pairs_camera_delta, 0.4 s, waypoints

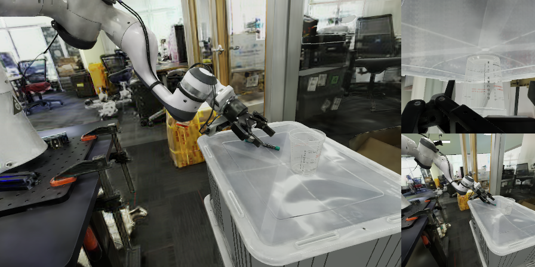R 210 21 669, 67 67 -31, 65 -33 68, 88. Camera 371, -10 -91 -40

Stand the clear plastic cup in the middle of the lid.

position x=+11 y=-4 z=-8 rotation rx=-0.6 ry=+0.5 rz=-3.2 grip=-1
